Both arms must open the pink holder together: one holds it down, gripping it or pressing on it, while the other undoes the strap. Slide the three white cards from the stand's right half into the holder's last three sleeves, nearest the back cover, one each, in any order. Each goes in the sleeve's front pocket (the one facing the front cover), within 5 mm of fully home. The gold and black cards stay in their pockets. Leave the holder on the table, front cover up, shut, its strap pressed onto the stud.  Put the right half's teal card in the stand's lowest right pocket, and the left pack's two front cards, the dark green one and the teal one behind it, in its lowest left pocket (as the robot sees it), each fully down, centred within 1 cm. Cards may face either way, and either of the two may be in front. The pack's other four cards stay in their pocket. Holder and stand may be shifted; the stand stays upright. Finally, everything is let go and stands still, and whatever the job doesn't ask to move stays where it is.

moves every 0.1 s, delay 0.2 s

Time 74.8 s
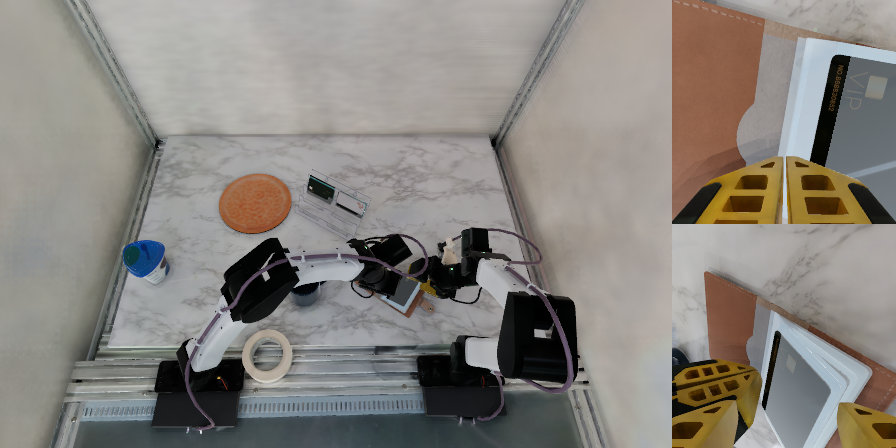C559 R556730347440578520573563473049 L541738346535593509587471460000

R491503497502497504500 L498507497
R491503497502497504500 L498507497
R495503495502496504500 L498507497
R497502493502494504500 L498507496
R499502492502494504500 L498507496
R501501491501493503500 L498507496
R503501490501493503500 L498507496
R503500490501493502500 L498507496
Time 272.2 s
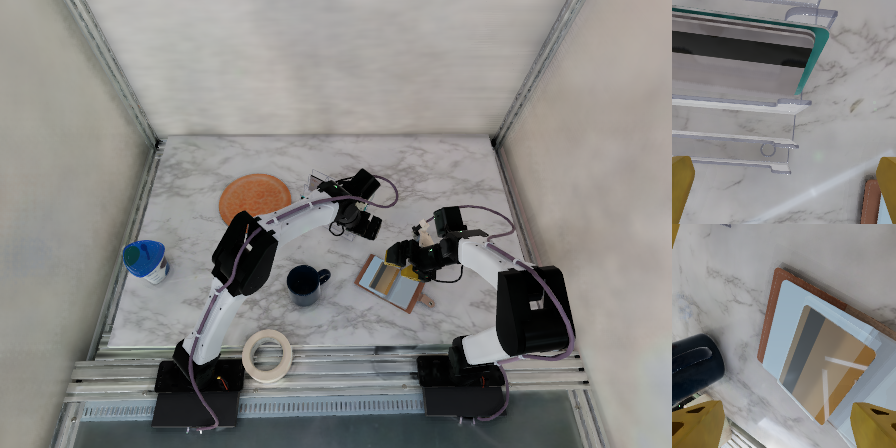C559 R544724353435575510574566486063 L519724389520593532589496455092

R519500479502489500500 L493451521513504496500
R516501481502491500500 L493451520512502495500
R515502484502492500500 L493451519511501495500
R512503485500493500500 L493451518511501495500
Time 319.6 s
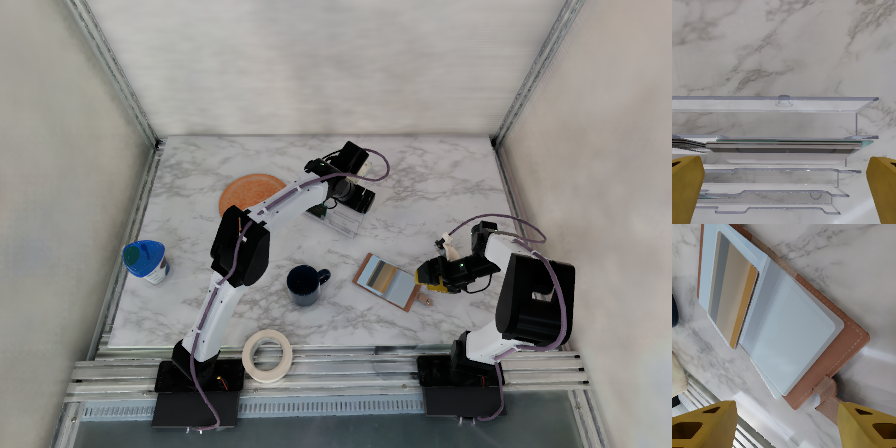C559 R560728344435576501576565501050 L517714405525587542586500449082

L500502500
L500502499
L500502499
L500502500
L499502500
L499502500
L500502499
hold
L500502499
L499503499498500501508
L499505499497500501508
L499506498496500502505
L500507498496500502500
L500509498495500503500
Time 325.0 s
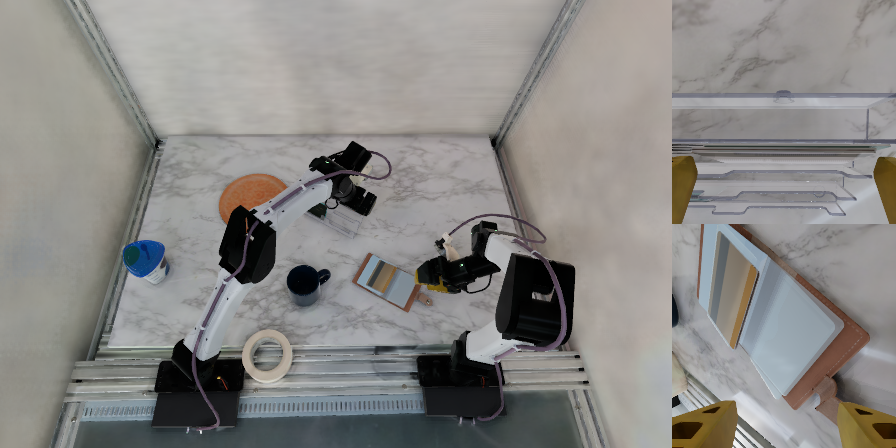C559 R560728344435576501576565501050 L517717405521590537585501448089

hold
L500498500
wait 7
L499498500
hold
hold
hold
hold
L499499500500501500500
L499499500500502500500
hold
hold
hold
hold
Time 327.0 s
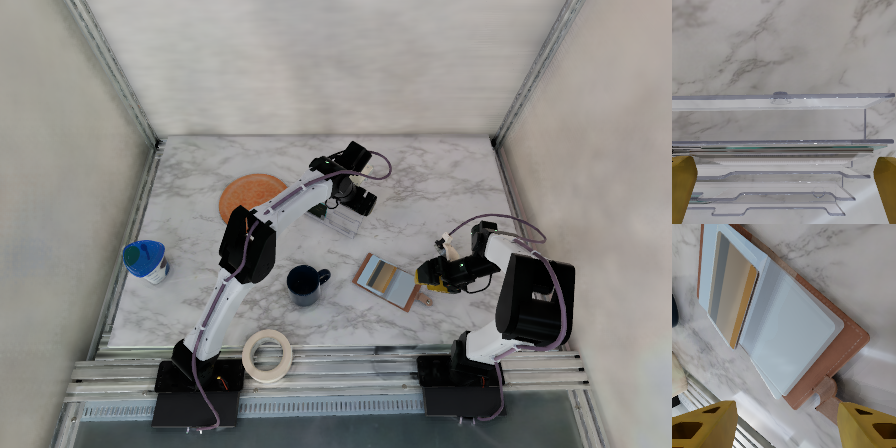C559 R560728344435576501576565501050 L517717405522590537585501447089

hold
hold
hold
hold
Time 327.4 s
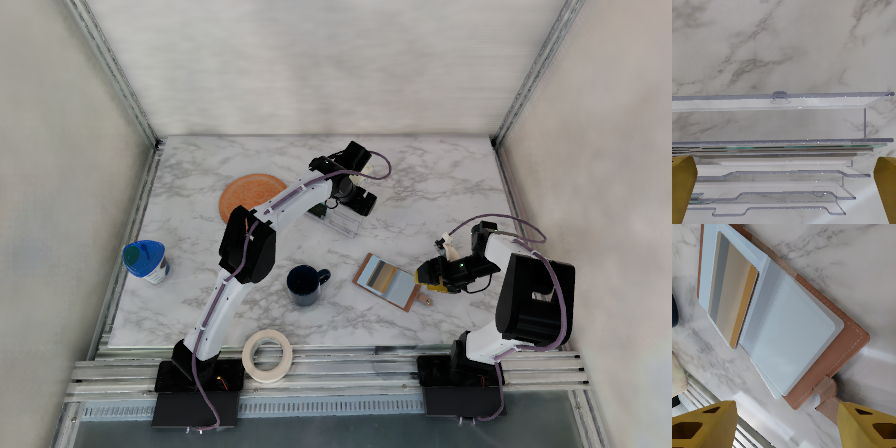C559 R560728344435576501576565501050 L517718405522590537584501446089

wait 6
L501498500
L501497500
L501497500
L501498500
L501498500
L501498500
L501498500
L501498500
L501498500
L501498500
L501498500
L501498500
L501498500
L501498500
L501498500
L501498500
L501498500
L501498500
L501498500
L501498500
L501498500
L501498500
L501498500
L501498500500499499500
L501497501500498499500
L501497501
L500497501
hold
hold
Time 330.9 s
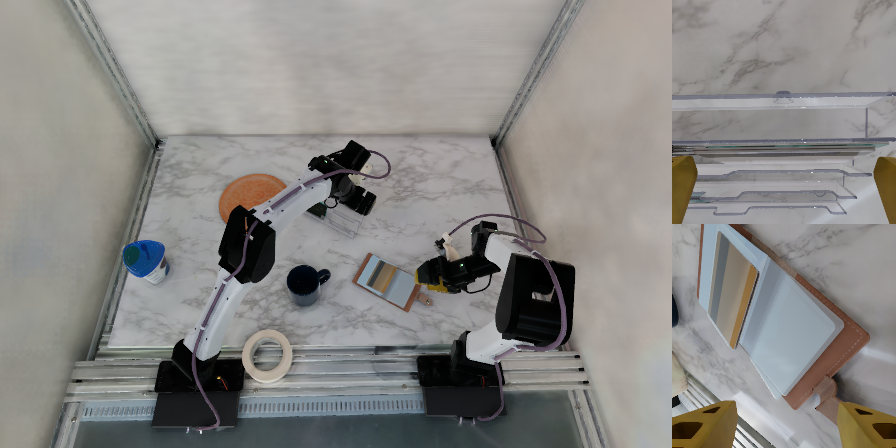C559 R560728344435576501576565500050 L517717405522590537585501447089

hold
hold
L500501500
hold
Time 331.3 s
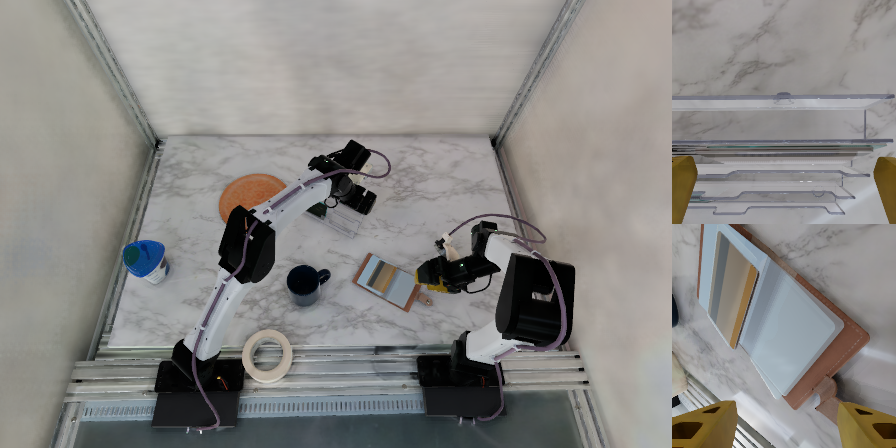C559 R560728344435576501576565500050 L517717405522590537585500448089

hold
L500502500
L500503500
L500502500
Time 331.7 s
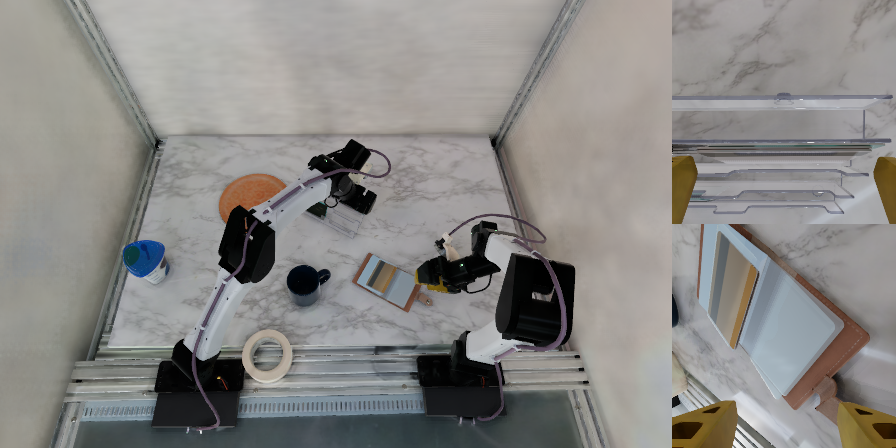C559 R560728344435576501576565500050 L517717405522590537585500448089

L500503500
L500502500
L500502500
L500502500
L500503500
L500502500
L500502500
L500502500
L500502500
L500502500
L500502500
L500502500
L500502500
L500502500
L500502500
hold
hold
hold
hold
hold
L500502500
L500502500
L500502500
L500502500
L500502500
L500502500
L500502500
L500502500
L500502500
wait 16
L500501499
hold
hold
hold
hold
hold
hold
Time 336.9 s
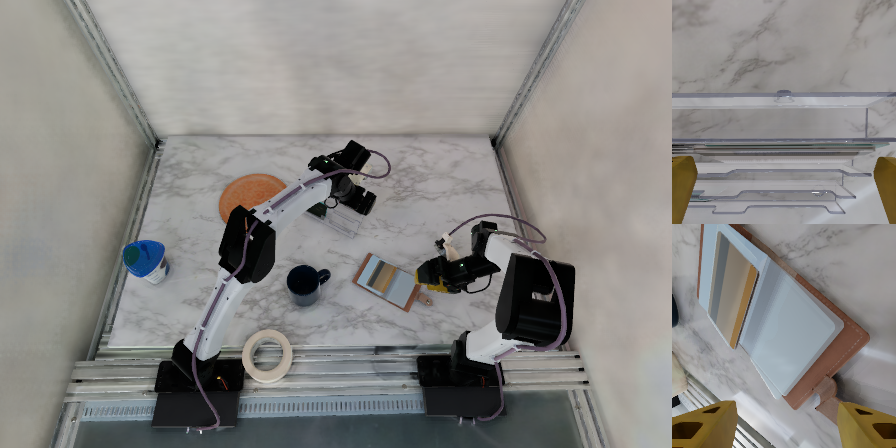C559 R560728344435576501576565500050 L517717405522590537585500448090

hold
L500498500
L500498500500499500492
L500498501500499500492
L500498501500499500495
L500498501
L500498501
L500498501
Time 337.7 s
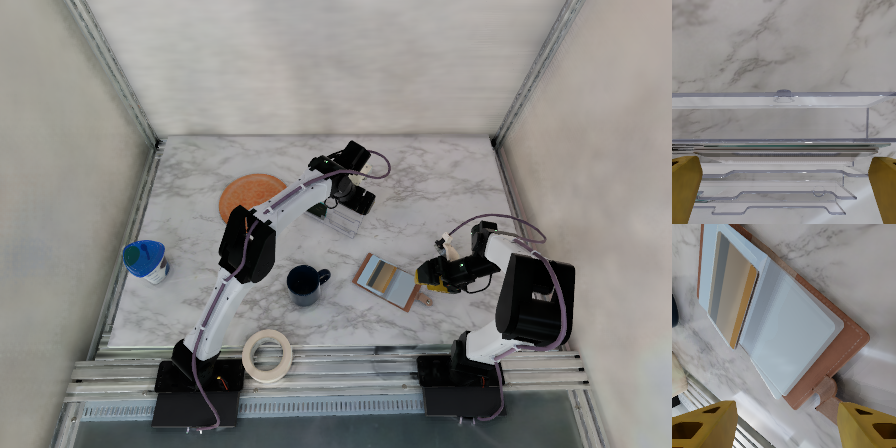C559 R560728344435576501576565500050 L517717405522590537585500448084

L500498501
L500498500
L500497501
L499496501
L499495501501500500500
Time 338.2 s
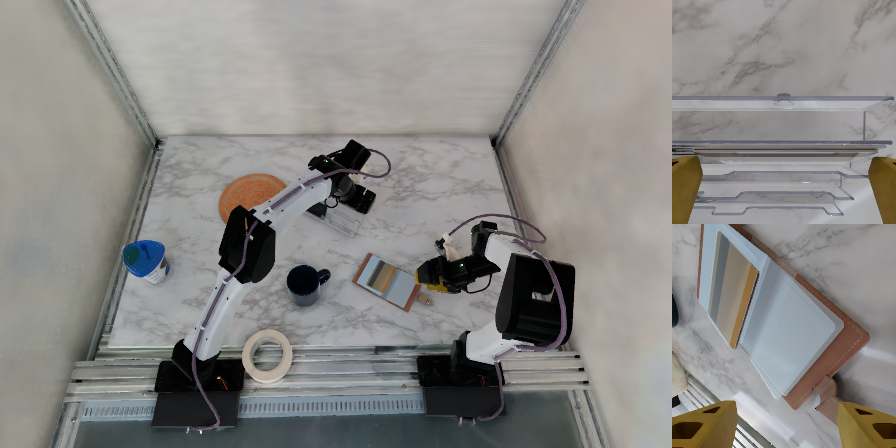C559 R560728344435576501576565500050 L517717406522590537586500449084

L499496499503500499500
L498497498504501498500
L498494499506500497500
L498487500506500497500
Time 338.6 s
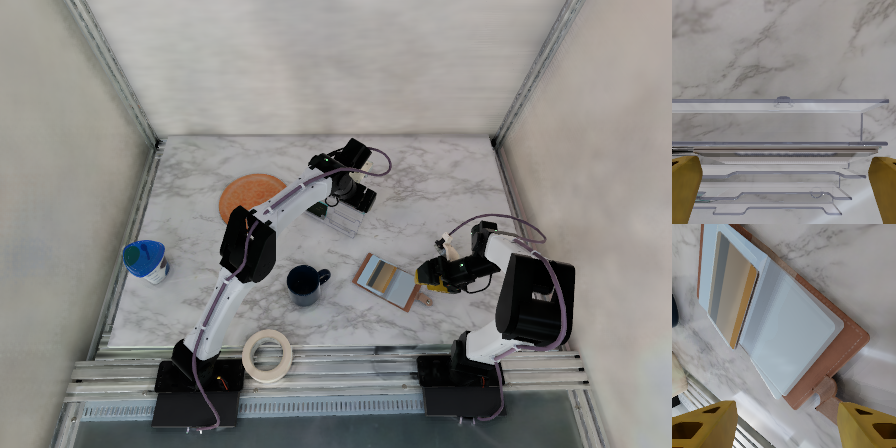C559 R560728344435576501576565500050 L517718406522590537586500449084

L499487500505500498500
L498488501504500498500
L498488501504500498500
L498488501504500499500
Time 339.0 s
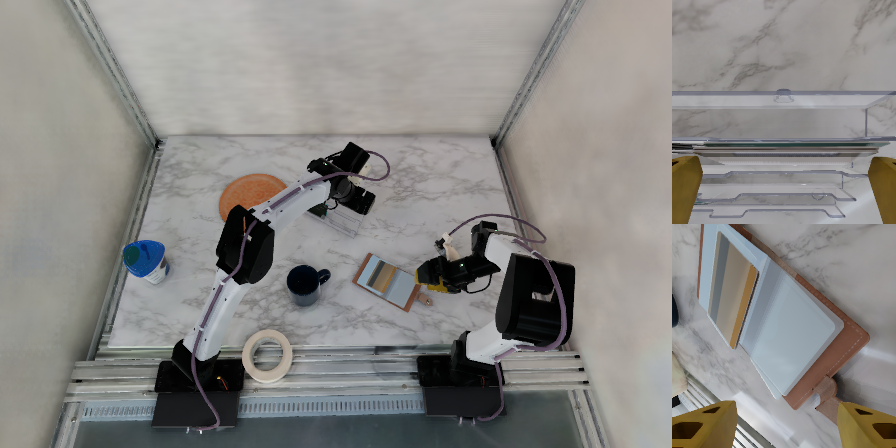C559 R560728344435576501576565500050 L517717406524589539586500449084

L499488500504500499500
L499488501503500499500
L498488501503500499500
L499489501
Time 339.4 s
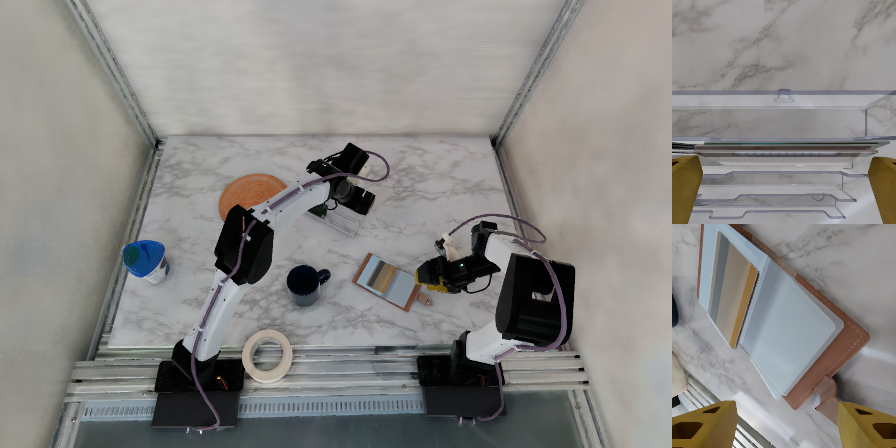C559 R560728344435576501576565500050 L517717405524589540586500449084

L500489501
L501491502
L501495502
L501499501
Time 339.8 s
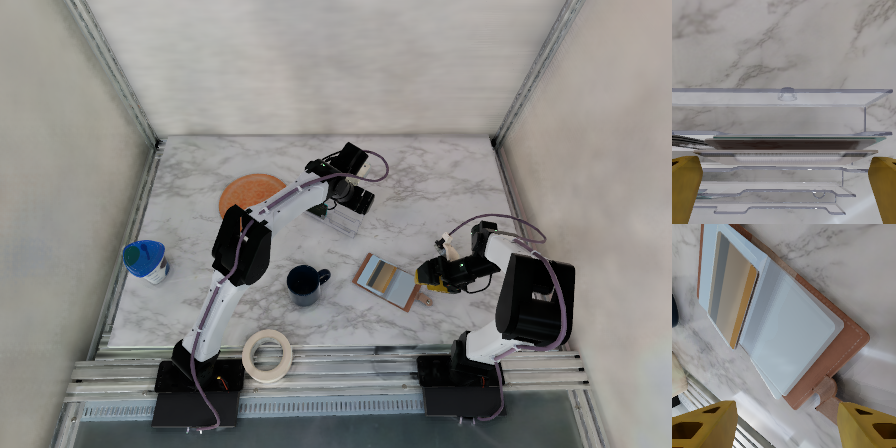C559 R560728344435576501576565500050 L516715405524588542586500449084

hold
hold
R496501502499502499500 L502491503500501500495
R491501503499505498500 L503481504500501500505
R479503508499512496500 L504476503
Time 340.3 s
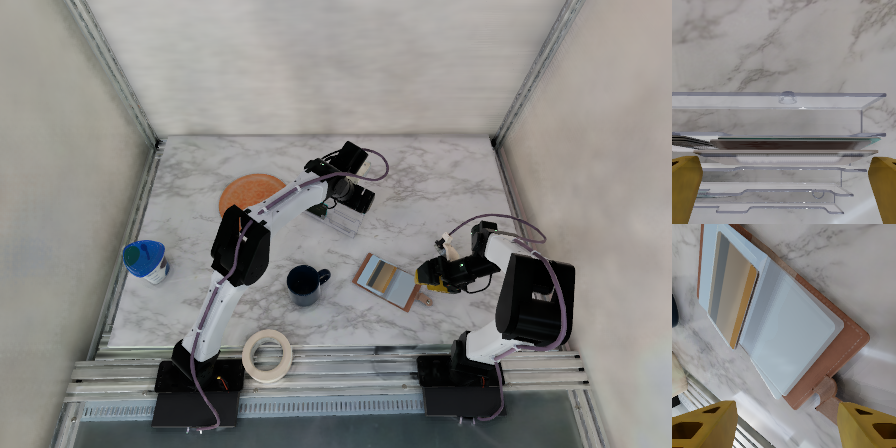C559 R560728344435576501576565500050 L516714406525587542586500449084

R469504512500517494500 L504482498
R463505518500523493500 L501504487495500505500
R463506526500528492500 L501518479493500506500
R477505526501525493500 L501523480492500506500
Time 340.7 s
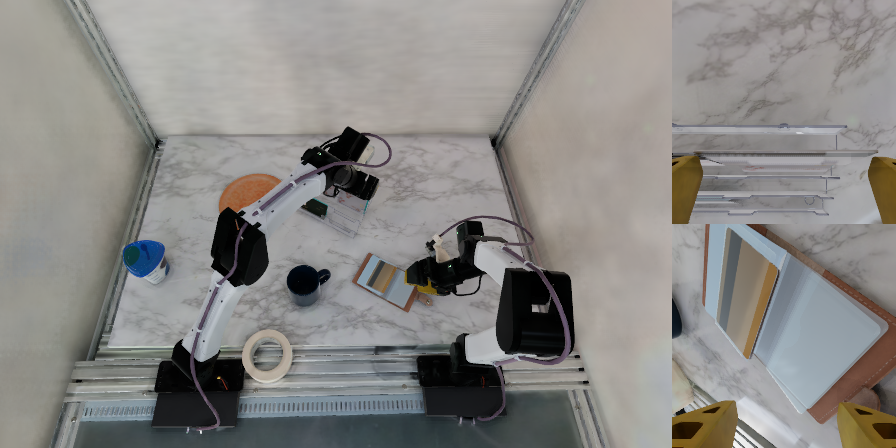C559 R550729343438578503578562493050 L519700409529583548586499449084

R484506528502523495500 L503523476493500505500
R487506529504521496500 L503518475494499504500
R486507526504515496500 L503517472495498503500
R486507523504510497500 L506510473497497500500
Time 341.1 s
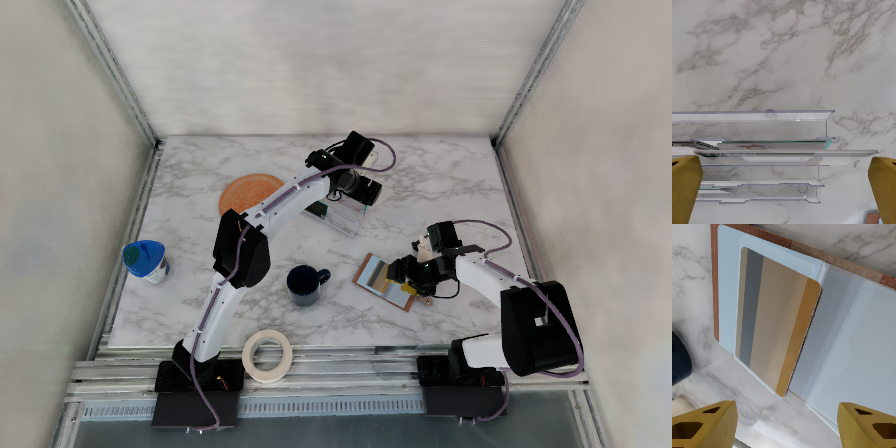C559 R542731347444582511579557477050 L520706403526586544585501448084

R490506523504508498500 L508504475497495498500
R490502523505506499500 L510500479497492497500
R488498523506504499500 L509502480495487496500
R487496524507503499500 L507507478493484497500
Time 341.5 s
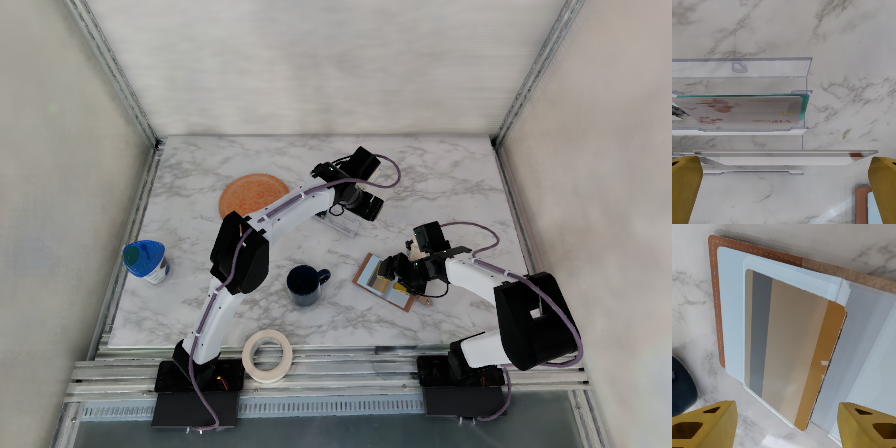C559 R538733348446583513578555471050 L522708395524588541586500449084

R489494525508503499500 L505511476489480497500
R491493524508503500500 L503513474486477498500
R494493522508503500500 L501515473484475499500
R495494521507502500500 L501517473483473499500
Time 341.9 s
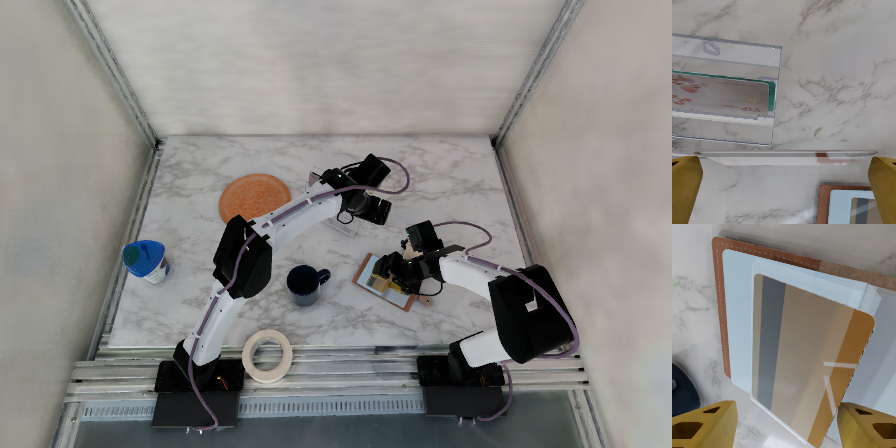C559 R536734349447584513578554470050 L525709389523589539592493463084

R496493520507501500500 L500526473481473501500
R497493519507501500500 L499538471479473503500
R503488514508500500500 L498544470478473504500
R510485510507499501500 L497544467477473504500
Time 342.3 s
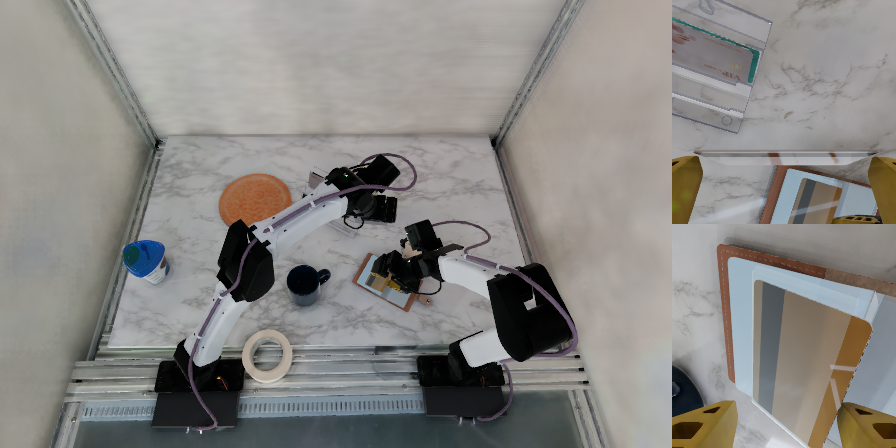C559 R535734350447584513578555469050 L528705384522591536597482486084

R522481504508492503500 L498540467477473503500
R532479498508485505500 L500537467477474502500
R524483496507484505500 L499535472481480503500
R522487491506479506500 L498536471480481504500
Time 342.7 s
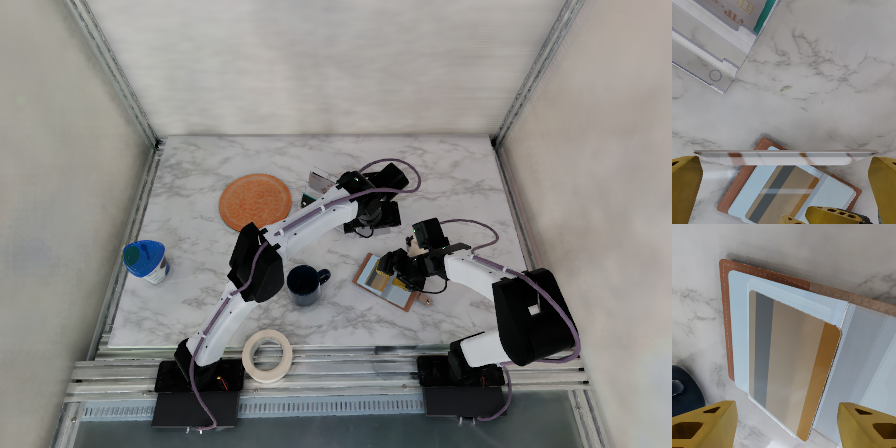C559 R542731351446583515577556471050 L529709378518594528597478513084

R524489488507476507500 L498537470480480504500
R522490491506479506500 L499535473482483504500
R524497487505479506500 L498537470480482504500
R524500483505476507500 L500537468479480503500
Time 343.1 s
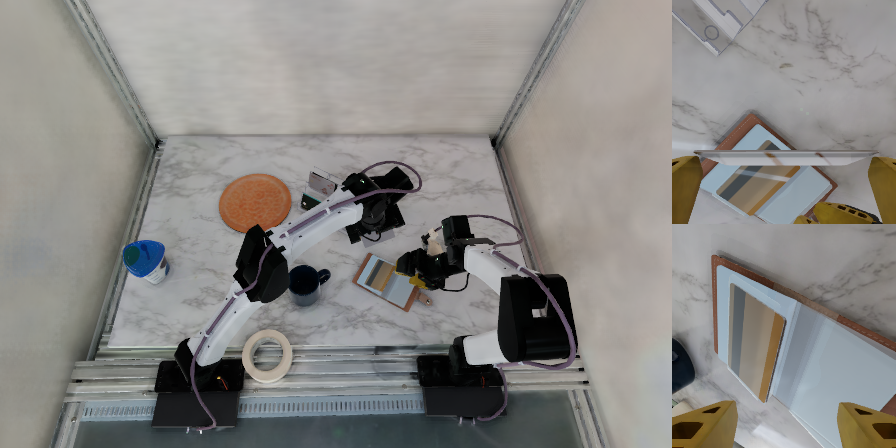C559 R553729350440580510578560482050 L531712374518596521592476532084

R518500488504482506500 L501538465477477503500
R507498492504486504500 L501539463476476503500
R496495495504489503500 L501540463476475503500
R496494499503493503500 L500539463476475503500
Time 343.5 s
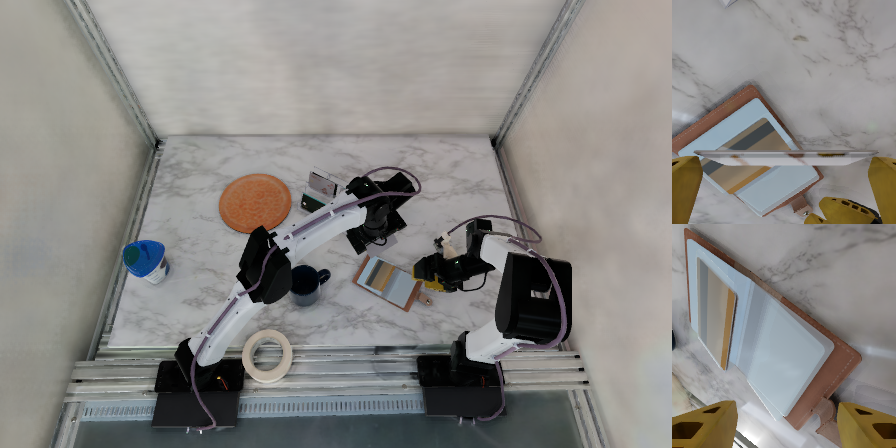C559 R560730346437577502577563494050 L533715369519597513583477551084

R496495501503495503500 L496539468479481505500
R496495502502496503500 L496540469480482505500
R497497501501498502500 L497536471481483505500
R498498500 L498534472482484504500
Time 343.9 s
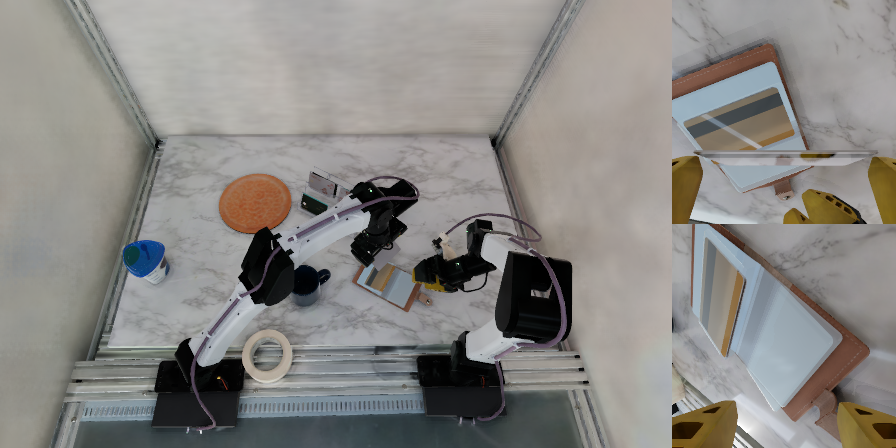C559 R559729346436577501577564499050 L534718363521598505571481568084

L499528476485488504500
L498527477486490504500
L498525478486490503500
L498526477486490503500
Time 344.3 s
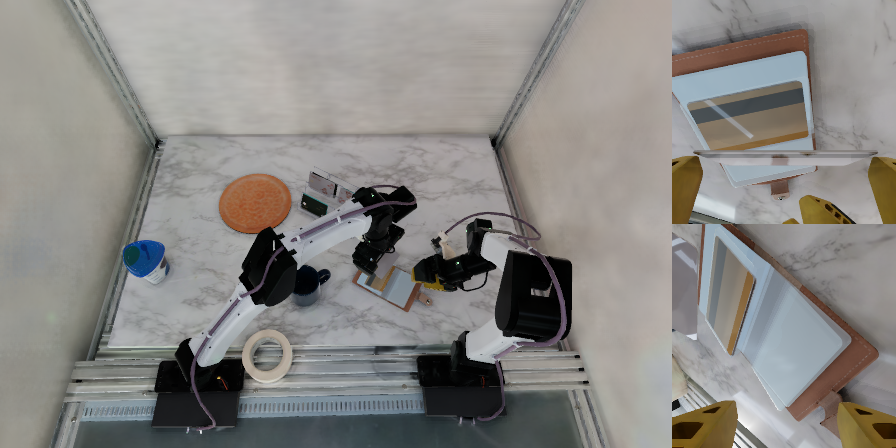C559 R559729346434576500576566501050 L535722360521598500561487579084

L498524477486490503500
L499520477487490503500
L498517479488492503500
L497515481490495503500
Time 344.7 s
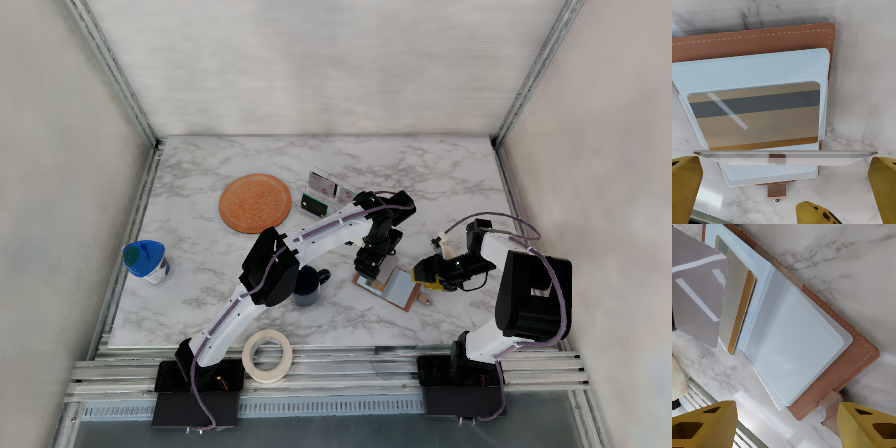C559 R558729346434575500575566501050 L535726357522597495553492584084

L496513483491497503500
L495512484492498504500
L495510485492499504500
L494510485492499504500
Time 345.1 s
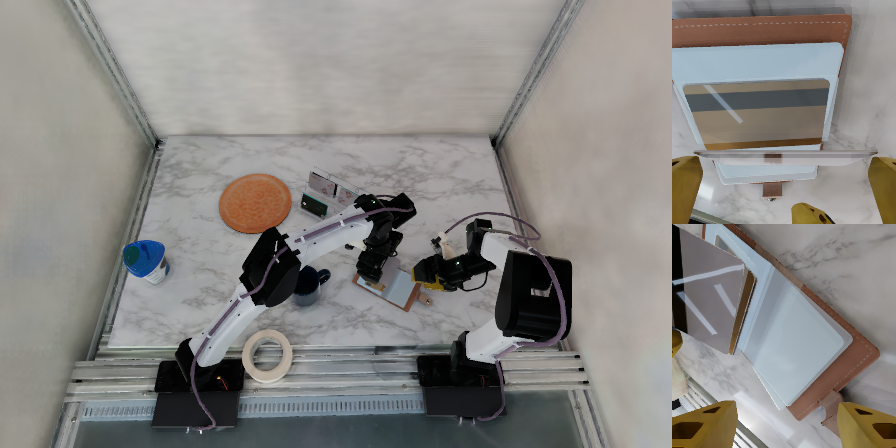C559 R558729346434575500575566501050 L536727357524597495550493586084

L494510486493500504500
L493510488494500505500
L492510491495500505500
L493509494496500504500
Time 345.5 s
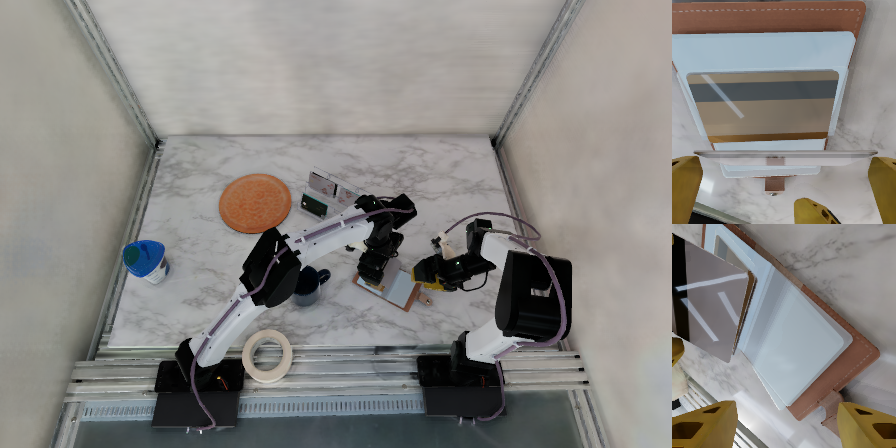C559 R558729346434575500575566501050 L537727354524597491549495587084

L495509497498500503500
L497508499
L498508500
L498508501
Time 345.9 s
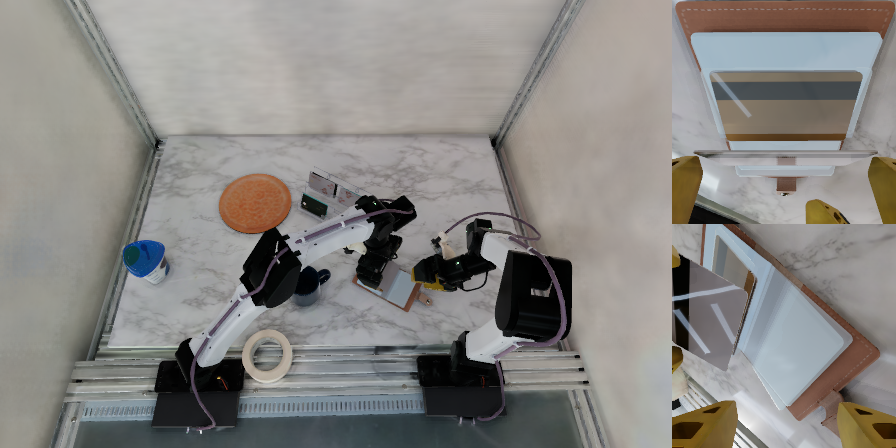C559 R558729346434575500575566501050 L535727353522597489549499587084

L498506501
L499503501
hold
hold
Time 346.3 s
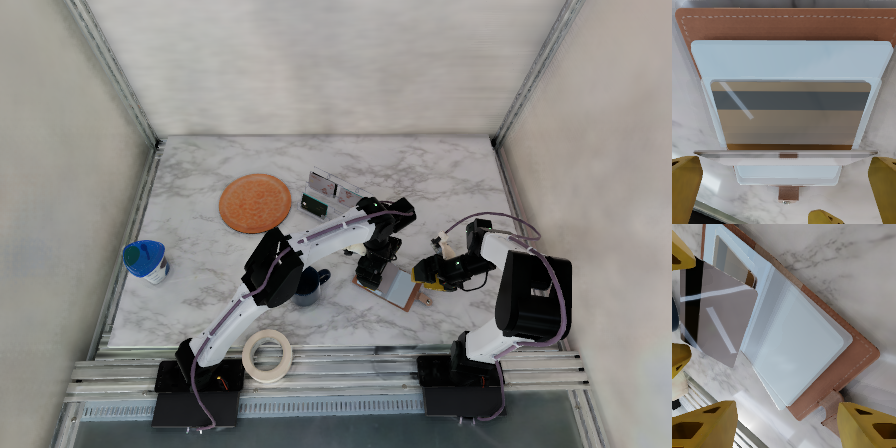C559 R558729346434575500575566500050 L535729352521597488549500587084

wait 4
R498505502 L502501500500501502500
R495510504 L504503499501503503500
R496510504 L504502500501503503500
R498510503 L505500499501504503500
R499508502 L504500499502505504500
R499508500 L503501500502505504500
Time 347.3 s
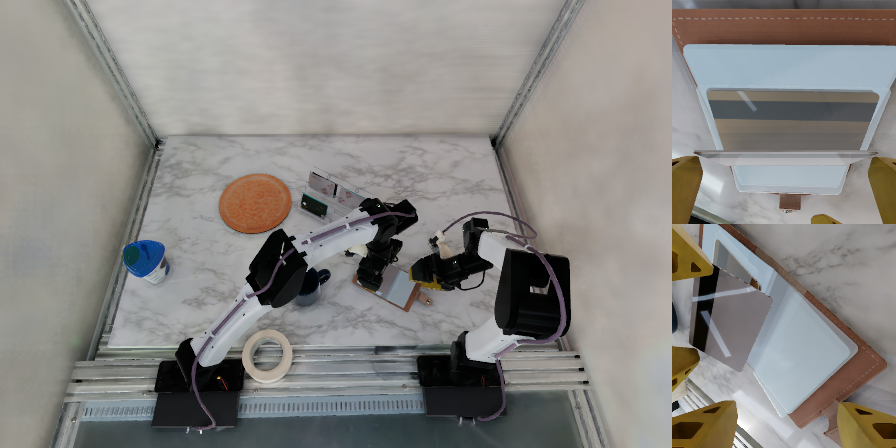C559 R557730347435576500576565501050 L536731352519597486550503587084

R499509499 L501501499502504504500
R500511498 L499500500502503504500
R500513497 L498498501502502503500
R499515496 L498498501502502502500
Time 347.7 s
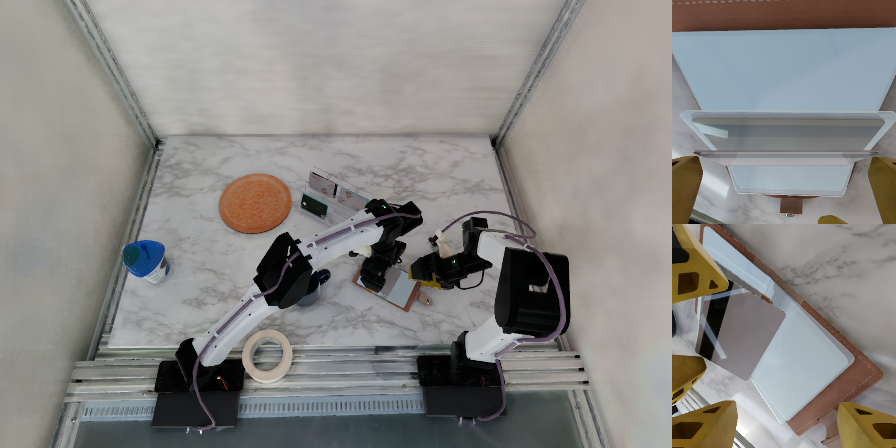C559 R557731348435576501576565501050 L537732352516598485552504585084

R499516495 L498498501502502502500
R499515494 L498498501502502502500
R499512494 L498498501502502502500
R499509495
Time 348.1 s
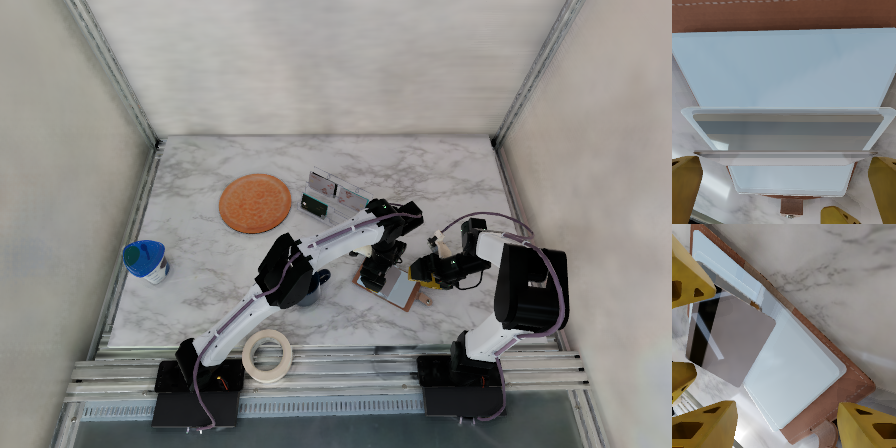C559 R557733348435576501576565501050 L537732352515598486553504585084

R499508494
R499508493
R499506494
R499503497
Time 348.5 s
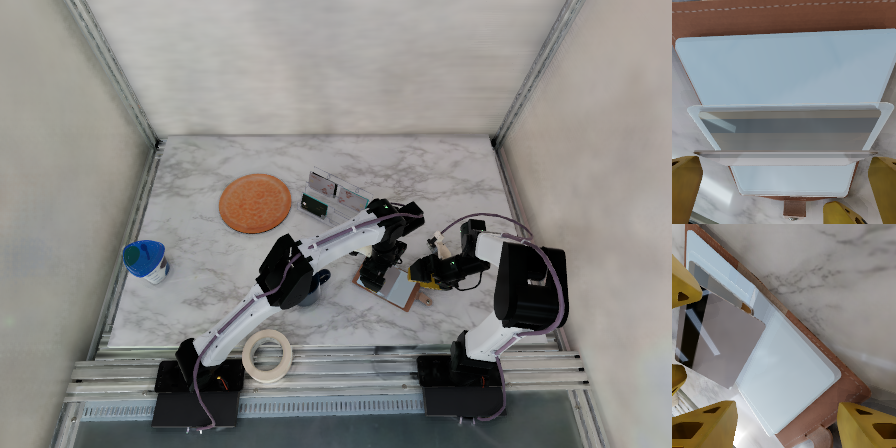C559 R557734348435576501576565501050 L537732352513598487554504584084

R500503498
R500503498
R499494498499500500482 L498493500500497497500
R499486498499500500482 L495485501500495495500
R494484499499504498490 L487481506500494494500
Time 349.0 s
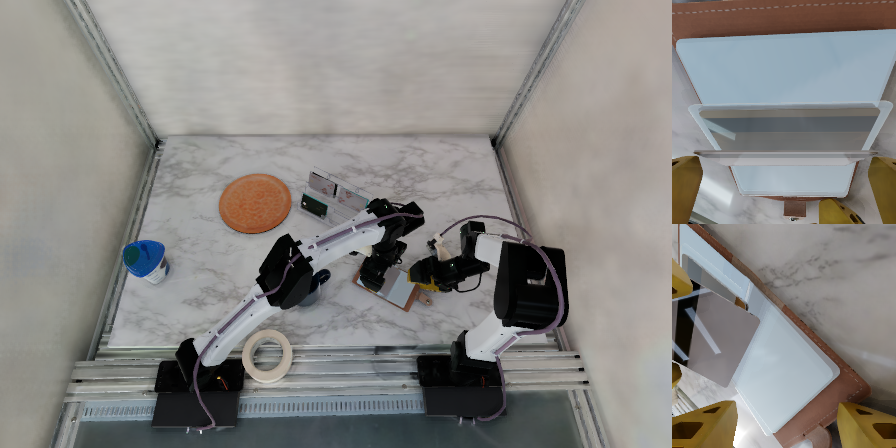C559 R557735347435576500576565501042 L537732352513598487554504584084

R490482500499508496500 L482476511499494493500
R485486503499513492500 L476475521499494492500
R485494503498518489500 L473476529500494491500
R492499505498516490500 L480478526501496491500
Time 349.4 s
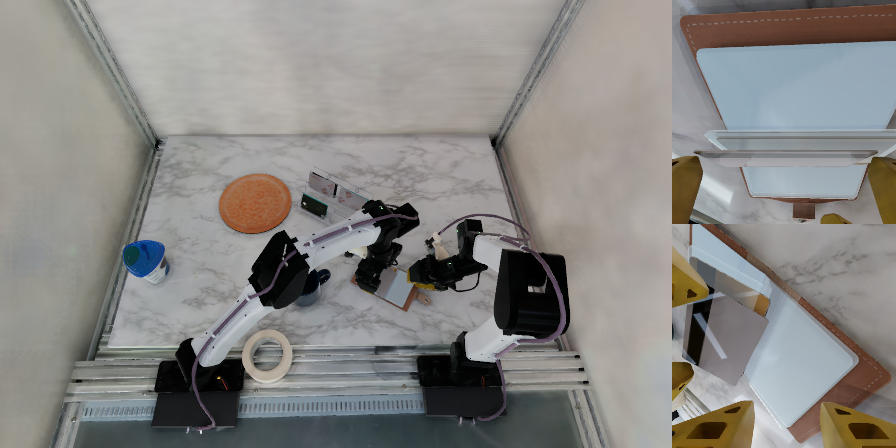C559 R554731347435576501576565498032 L533731351514598486553505585084

R496500510500517490500 L484478524502498492500
R498500513501517490500 L488481521503499492500
R496500513502516490500 L488481519503499492500
R497498513503514491500 L489480517502499492500
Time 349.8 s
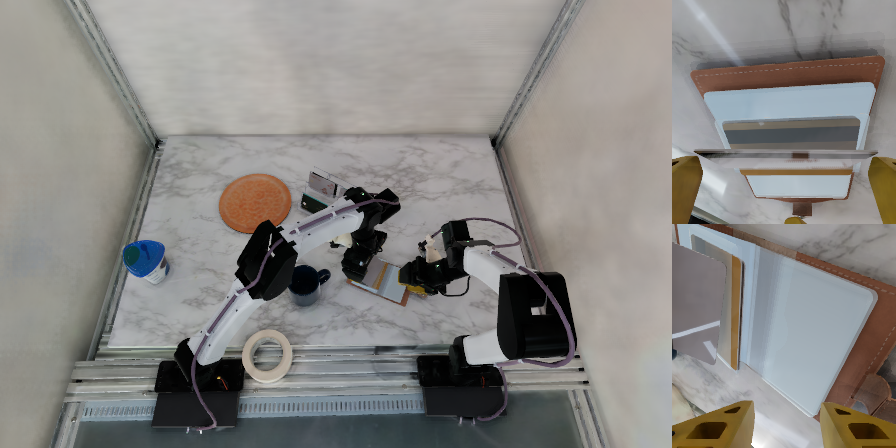C559 R548732345443582505580557485032 L524730358517597484549506587084

R499499515504514492500 L492479515503499492500
R499499515504512493500 L495478513503499491500
R499499515505511493500 L497477510503500491500
R500498515505509494500 L500476509503500491500
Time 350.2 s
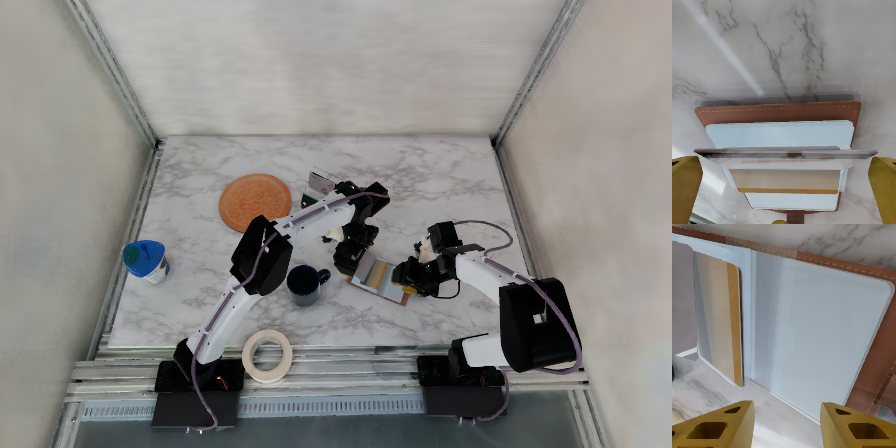C559 R545733345448585508582552476032 L519731362516597483548507587084

R501499514506507495500 L502476509504499491500
R501500514506506496500 L504476507504499491500
R500501514506504497500 L505476506504499491500
R501500513506503497500 L505475506504499491500
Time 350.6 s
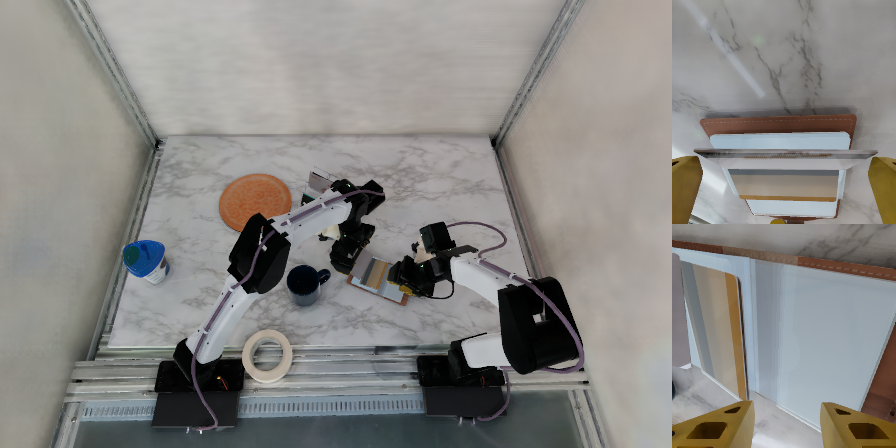C559 R544734346451587511582550471032 L518731362517597483549507587084

R503500512505503497500 L505475506504499491500
R504500511504503497500 L506476506503499492500
R505500510504502497500 L506482505503500493500
R505499509504502497500 L505491502501500496500
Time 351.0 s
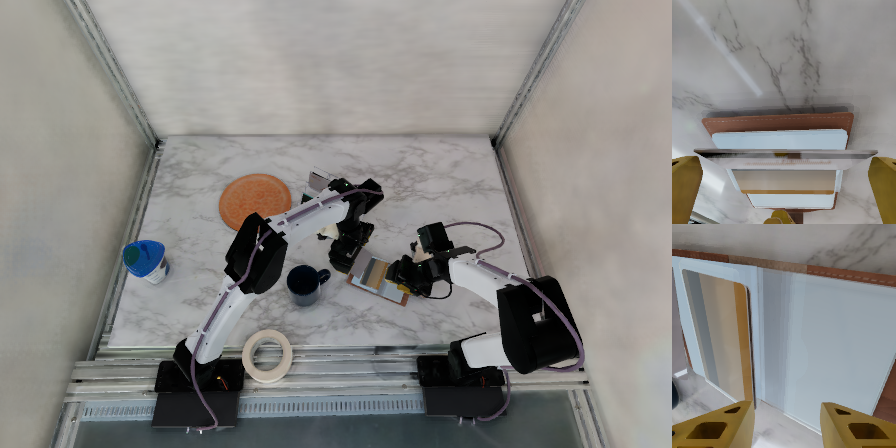C559 R543734347451586512581550471032 L518727364520597486548503588084

R504499509505502497500 L504497500
R504498508504501497500 L501501499
R503498506503501498500
R501498504
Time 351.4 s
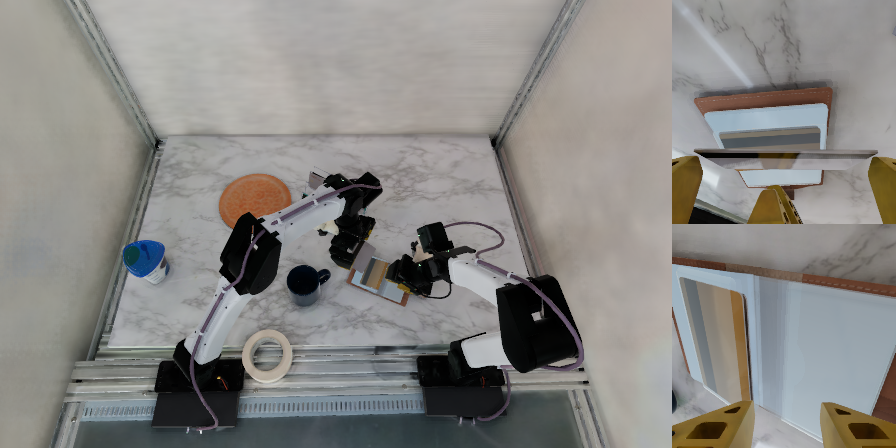C559 R544734348453587514582549471032 L519724364524596487548500588084

R500497503
R500497503
R499497502
R499497502
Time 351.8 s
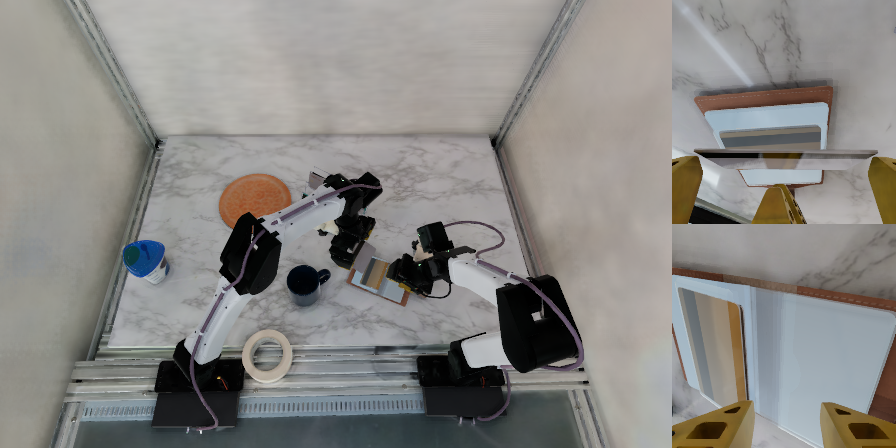C559 R544734349454588515583548471032 L519724364524596487548500588084

R499497502
R499497502
R499497502
R499497502
R499498502
R499498501
R499498501
R499498501
R499499501
hold
L499502500
L499502499
